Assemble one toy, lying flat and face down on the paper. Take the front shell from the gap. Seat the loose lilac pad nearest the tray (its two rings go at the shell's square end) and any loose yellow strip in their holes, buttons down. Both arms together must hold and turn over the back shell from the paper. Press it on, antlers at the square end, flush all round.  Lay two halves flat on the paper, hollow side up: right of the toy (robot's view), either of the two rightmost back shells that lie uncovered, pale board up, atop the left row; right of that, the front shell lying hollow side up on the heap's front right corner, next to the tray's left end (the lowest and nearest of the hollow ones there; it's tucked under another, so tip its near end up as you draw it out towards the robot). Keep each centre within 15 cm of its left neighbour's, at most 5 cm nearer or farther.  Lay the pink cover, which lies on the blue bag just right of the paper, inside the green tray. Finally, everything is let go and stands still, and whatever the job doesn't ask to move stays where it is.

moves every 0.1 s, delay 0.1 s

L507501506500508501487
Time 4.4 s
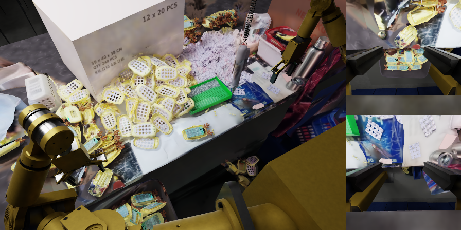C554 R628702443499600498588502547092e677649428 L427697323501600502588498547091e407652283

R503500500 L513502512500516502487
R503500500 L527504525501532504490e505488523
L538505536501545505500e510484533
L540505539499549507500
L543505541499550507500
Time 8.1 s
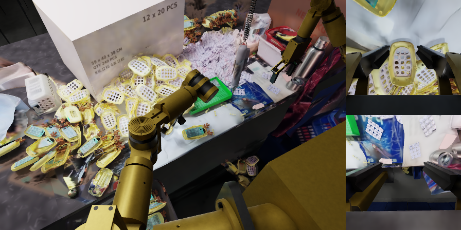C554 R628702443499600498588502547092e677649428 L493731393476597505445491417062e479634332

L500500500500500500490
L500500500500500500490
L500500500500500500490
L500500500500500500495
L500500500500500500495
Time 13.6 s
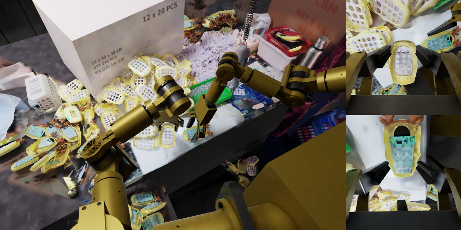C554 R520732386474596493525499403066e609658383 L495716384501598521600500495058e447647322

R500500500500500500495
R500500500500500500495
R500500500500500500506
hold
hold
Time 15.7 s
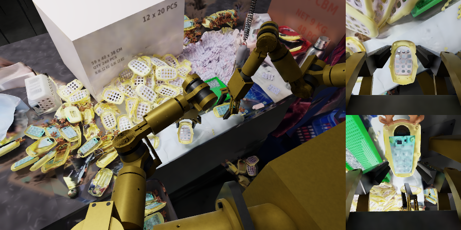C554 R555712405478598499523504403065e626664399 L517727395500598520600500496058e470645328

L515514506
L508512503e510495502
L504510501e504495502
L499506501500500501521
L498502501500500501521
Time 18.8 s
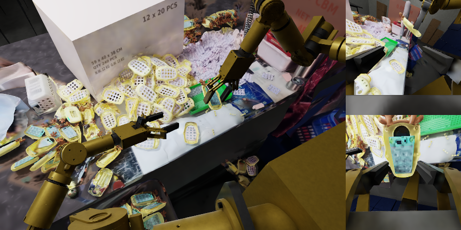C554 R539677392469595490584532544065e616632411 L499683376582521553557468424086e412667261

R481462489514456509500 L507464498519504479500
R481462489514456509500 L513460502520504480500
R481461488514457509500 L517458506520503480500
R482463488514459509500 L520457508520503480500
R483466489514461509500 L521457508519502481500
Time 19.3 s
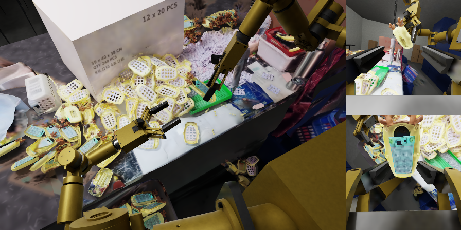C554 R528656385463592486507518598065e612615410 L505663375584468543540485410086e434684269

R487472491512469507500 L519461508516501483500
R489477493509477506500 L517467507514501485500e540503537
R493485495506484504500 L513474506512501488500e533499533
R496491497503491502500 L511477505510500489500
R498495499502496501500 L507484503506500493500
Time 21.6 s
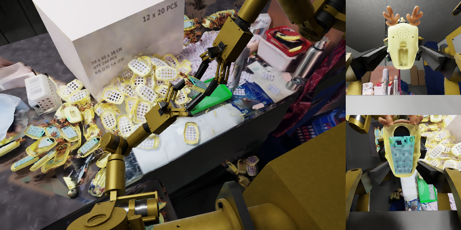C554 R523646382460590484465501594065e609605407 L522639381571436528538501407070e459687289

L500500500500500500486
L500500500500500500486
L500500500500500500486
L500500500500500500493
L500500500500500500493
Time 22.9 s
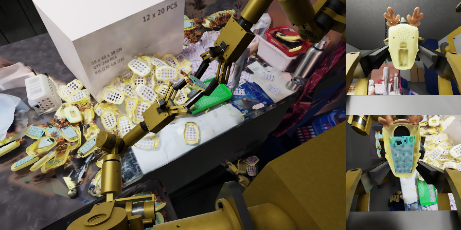C554 R523646382452586481465501594066e614613411 L522639382577444531538500407067e453686286

R498505501493500516500 L500503498494499518490
R498505501493500516500 L500504498494499518490
R498505501493500516500 L499503498494500518490
R498505501493500516500 L499503499495500518490
R498503501493501516500 L500503499495500518490
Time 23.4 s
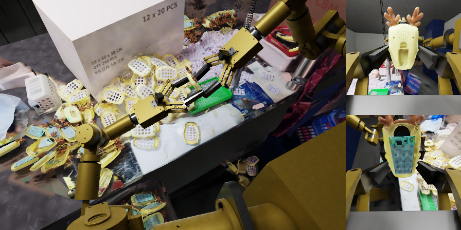C554 R520647381431566472464502593066e627635418 L522639381588471537538499408066e437681282

R498505501493501516500 L500502499495500517490
R498505500493500516500 L498502500495500518490e470471512
R498505500493500515500 L499502499495500518490
R498505500492501515500 L499500500495500518490
R498504499492501515500 L499500500495500518490
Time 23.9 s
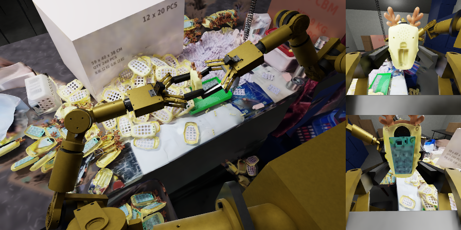C554 R518646380414538465463501593066e643660414 L521640382592503538538500407066e421666288

R498504499492500515500 L499499500495500518490
R497503498492500515500 L499499500495501517490
R497503498491501515500 L498499500496501517490
R498502498491500515500 L499498501495500517490
R498502498491500516500 L500498500495500517490
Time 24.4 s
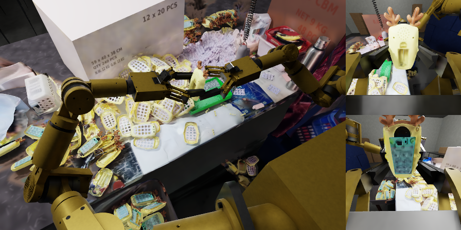C554 R516645379408507462462501593066e654680397 L521640381587536535537500407066e414646300

R497500499491500516500 L500497500495501517490
R496499498491500515500 L499498501495501517490
R496497499491500516500 L500497501495501517490
R497496499491500516500 L501497500495500517490
R497496499490500516500 L501497500495500517490
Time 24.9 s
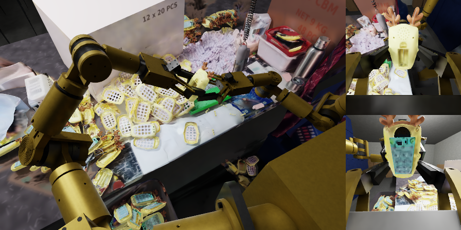C554 R515644378412471464462500592066e649689374 L521642381569567528537500407066e421620316

R497495499491500516500 L501497500494501517490
R497494500491500516500 L501497500494501517490
R498494501492500514500 L502497500495501515490
R497494501493500512500 L502497500496500512490
R498495501495499509500 L502498499497501509490
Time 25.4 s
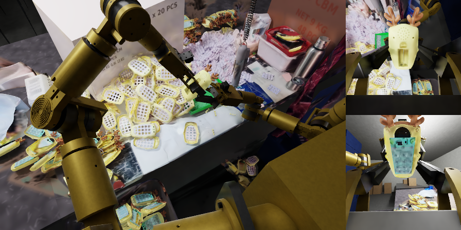C554 R514643378422446469463501593066e638688363 L521642381550584519537499407066e434602325

R498495502496499507500e487492506 L501499499498501507490
R499497502498500503522 L501499500499501504490
R499499500499500500522
R500500500500500500516
hold
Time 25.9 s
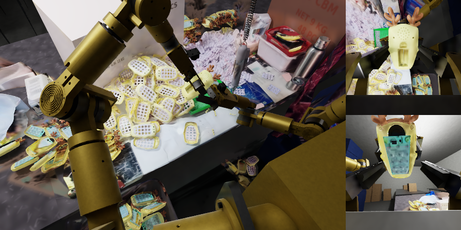C554 R513641379426439472462503593086e633686363 L521641380543589516536500407066e441595327

hold
hold
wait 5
R504501502501500498500 L494496497
R507503504502501495500 L489492494
R512510507503501487495 L483496492503505502490
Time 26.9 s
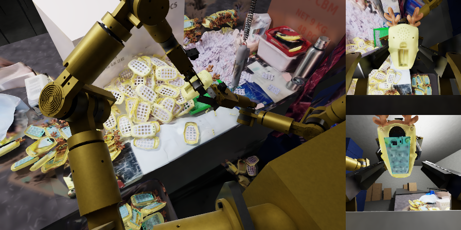C554 R515640379425441471462503592086e639687365 L518641379542589516536500407066e440596326

R516515509503501480495 L479501491505508503490
R519522510503502475495 L481518492507515506490
R518525511503502472495 L483533494509521509490
R518526511503502470495 L486542494509523511490
R518526512503502470495 L486544494509524511490
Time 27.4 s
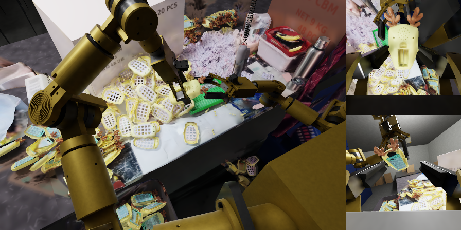C554 R521650385407476472467520592079e660691374 L510648376537591518508516402066e434600324

R517526513503503470495 L487544494508525511490
R516525515502504470495 L486544494507526511490
R516525517501506470495 L487544494507526511490
R514524519500507470495 L487545494506525511490e497531498
R512522518498510470495 L487545493505525511490e498530497
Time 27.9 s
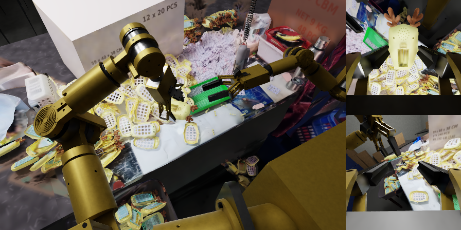C554 R529665390408531478491538592070e671676406 L503670374525595518457528414066e431613324

R509521517496512471495 L488545492505526510490
R507521513495514473495 L486545493505526511490
R506524512493517472495 L486545493504526511490
R505526510493520472495e439463502 L487545493503526511490
R504528509494522473495e440465493 L486545493502526511490
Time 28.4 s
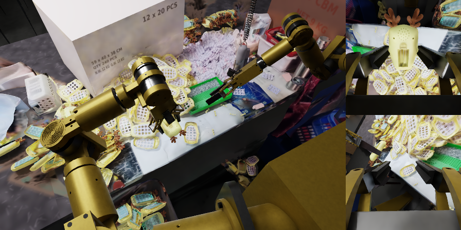C554 R536683398435576493540542582062e646657417 L496693372514597519416522450066e430625322

R506531511496524474495 L486544493501526511490
R508533509496525476495 L486543493501525511490
R512536512497527479495 L488538493501522510490
R516540516498530481495 L490532493500519508490e502518495
R521543519499531484495 L494522495499512505490e502514496
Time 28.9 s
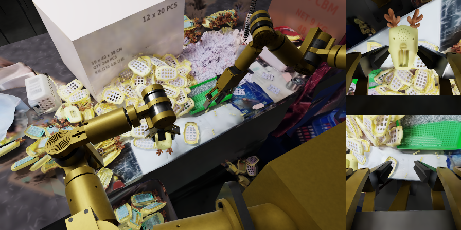C554 R544705408479597509591516539052e622647409 L489714370502598519400503498066e430634319

R525546521500531486495 L498514496499506502490
R521543517501523491495 L499506499500503501490
R515540510501516494495 L499502499
R508528505500508497495
R503517499499501499495
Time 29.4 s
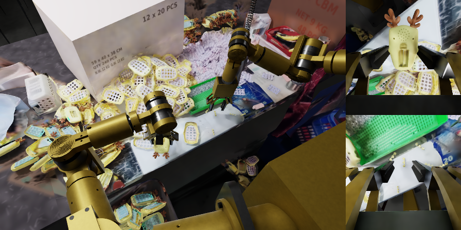C554 R553725417500599514600500501043e618649404 L488718369501598518400500504066e430637318

R501507499500500500495
R501502500500500500495
R500500500500500500495
R500500501500500500495
R500500500500500500495
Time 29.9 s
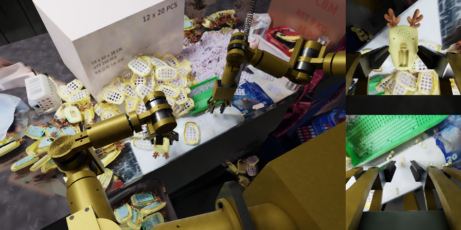C554 R553727416499599513600500502035e618651403 L488718369501598518400500504066e430637318

R500500500500500500495
R500500500500499500495
R500500500500500500495
R500500500500500500495
hold
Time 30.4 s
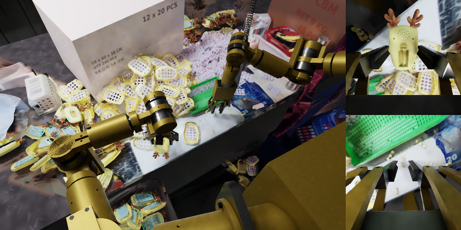C554 R553727416499599513600500502026e618651403 L488718369501598518400500504066e430637318

hold
hold
hold
R500506502500498500495
R501512505500495500495
R502512504500496500495
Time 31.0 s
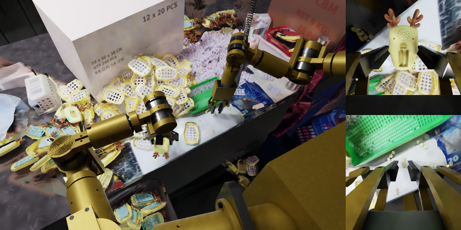C554 R552728417498599514600501505022e619651403 L488718369501598518400500504066e430637318

R502510503500498500500
R501506502
R501504501
R500502500500500500495
R500501500500500500495
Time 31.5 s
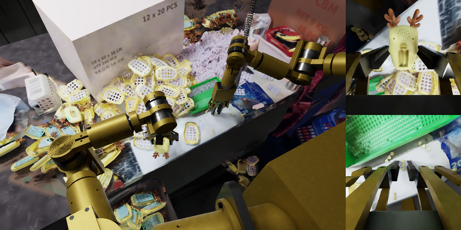C554 R553731418498599514600501508017e620653403 L488718369501598518400500504066e430637318

R501500500500500500492
R501500500500500500494
R500500500500500500495
R500500500500500500495
R500500500500500500495
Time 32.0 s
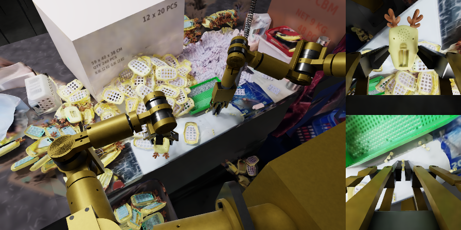C554 R553732418498599514600501508006e620653403 L488718369501598518400500504066e430637318

R500500500500500500495
R500500500500500500495
R500500500500500500495
R500500500500500500506
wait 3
R499493499500499500500
R498487499500497500500
R490484493499485499500
R482481488498473499500
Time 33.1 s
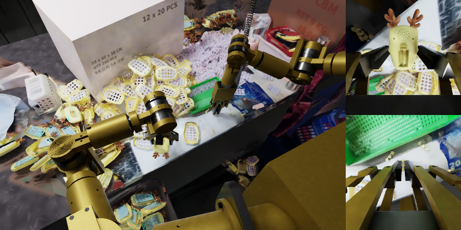C554 R552729417498599513599501514006e619651404 L488718369501598518400500504066e430637318

R473482482498462499500
R469484479499454500500
R467487474499452501500
R468491473500452501500
R470497472500455502500
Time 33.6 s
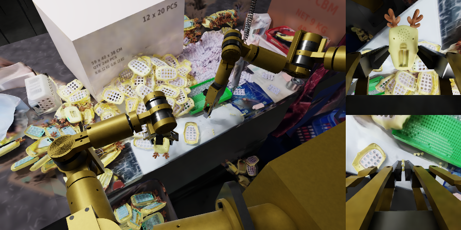C554 R539722406491599506558501581006e613642402 L488718369501598518400500504066e430637318

R471501472501458502500
R474507480501471502500
R476510486500483501500
R484509493500492500500
R489506496
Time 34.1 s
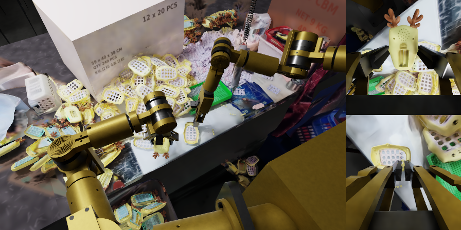C554 R525725396486599500505501600006e606637396 L488718369501598518400500504066e430637318

R495503499
hold
hold
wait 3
R496500501
R492501502
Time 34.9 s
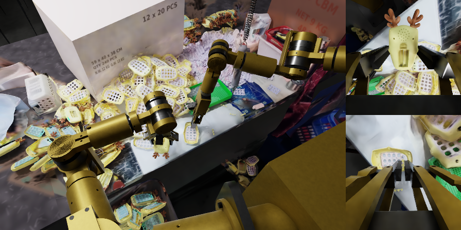C554 R523726396486599500505501600006e603636393 L488718369501598518400500504066e430637318

R492503500
R495504499
R498503499
hold
hold
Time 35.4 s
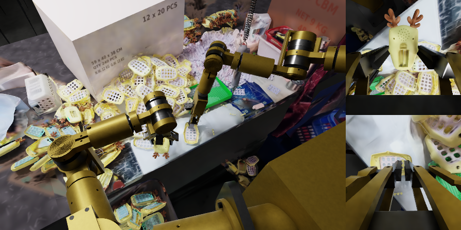C554 R521728396486599500505501600006e601633391 L488718369501598518400500504066e430637318

hold
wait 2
R500500500500501500514
R500500500500501500505
hold
hold
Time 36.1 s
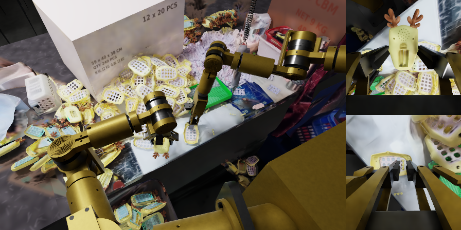C554 R521728396486599500505501600012e601633391 L488718369501598518400500504066e430637318

hold
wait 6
R503493500
R505486500
R526486503500498502540
R547489505500497502540
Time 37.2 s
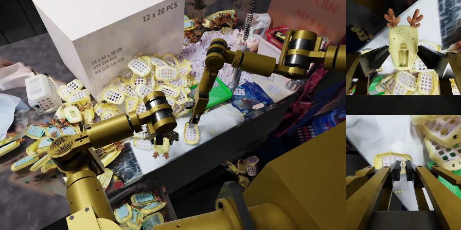C554 R522723395485599500505501600017e604635394 L488718369501598518400500504066e430637318

R566498512501497501540
R569499512501498502536
R571499512501497502524
R571499511501497502512
R570499515501494501500
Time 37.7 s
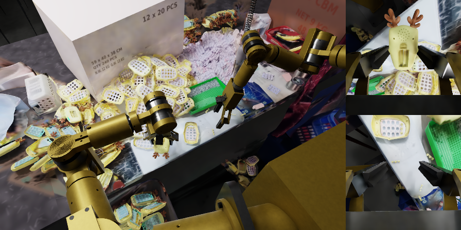C554 R553718398480598499499501600077e632649415 L488718369501598518400500504066e430637318

R570499518500490500500
R567499524500487500500
R566500528501484500500
R557501536502477499500
R550502542502471498500
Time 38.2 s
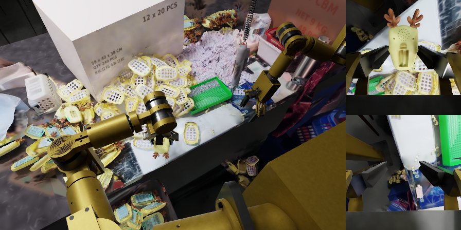C554 R589718408481598493464500593077e666647427 L488718369501598518400500504066e430637318

R536501549502467498500
R526500554502463498500
R511499556501461498500
R501498536500477499500
R495497534500475500500
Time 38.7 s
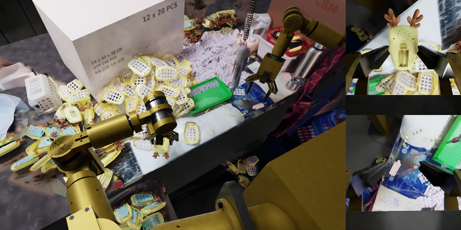C554 R600718433489598486417499556077e672639431 L488718369501598518400500504066e430637318

R498499527501477500500
R489499534499476499500
R484502546499466499500
R483499529499479500500
R475507513499494501500
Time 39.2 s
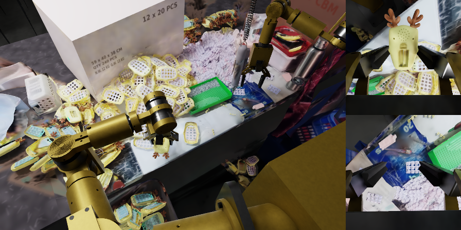C554 R596719451498599483400499508077e655633431 L488718369501598518400500504066e430637318

R470519515499496500500
R479519505
R487512494
R498507497
R500503499e503505500
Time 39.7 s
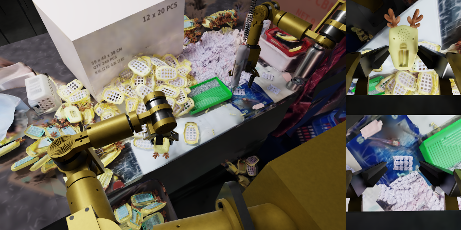C554 R589726454499598482400500504077e641630427 L488718369501598518400500504066e430637318

R500500500
hold
hold
hold
hold
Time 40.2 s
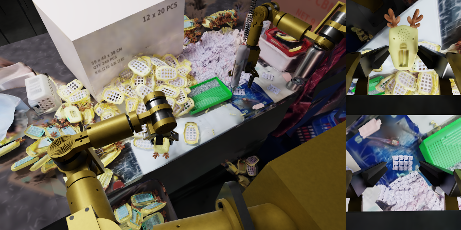C554 R589726454499598483400500505077e641631427 L488718369501598518400500504066e430637318

hold
R500509499500502500500
R500518498500503500500
R502518497
R501515497
R500508498500500500495
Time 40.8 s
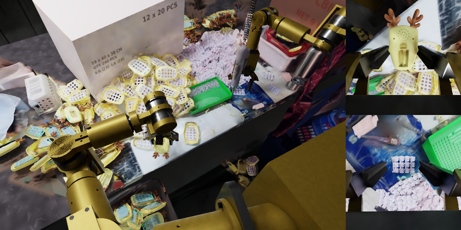C554 R589733454499598483400500507077e641633427 L488718369501598518400500504066e430637318

R501502499500500500495
R501500499500500500492
R500500500500500500492
R500501500500500500492
R500500500500500500492
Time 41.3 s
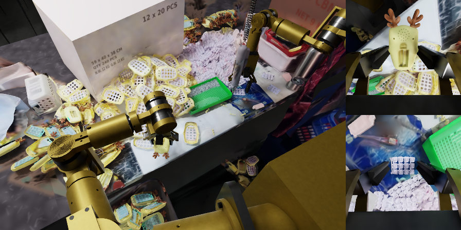C554 R589733453498598482400500507066e642634426 L488718369501598518400500504066e430637318

R500500500500500500492
R500500500500500500492
R500500500500500500492
R500500500500500500495
R500500500500500500495
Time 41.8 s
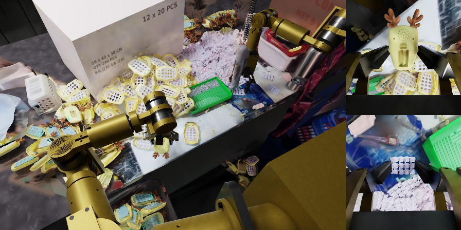C554 R589733453498598482400500507059e642634427 L488718369501598518400500504066e430637318

R500500500500500500506
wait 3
R502493500
R504486501
R513481498500501500500
R522478493501503500500
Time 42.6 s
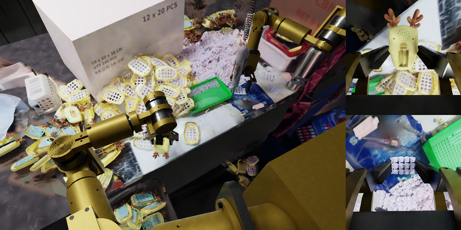C554 R590728452498598482400499508059e648635428 L488718369501598518400500504066e430637318

R525480482502514500500
R525485469501525500500
R519491460501533500500
R511497473501523500500
R508498469500524501500
